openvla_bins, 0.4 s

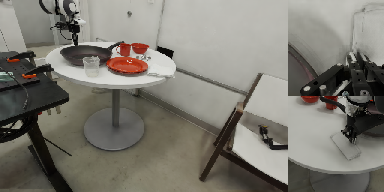R -502 -356 1052, -11 84 52, -34 -53 78, 9. Camera 341, 12 -84 -53

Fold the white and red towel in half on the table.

128 128 128 128 128 128 0
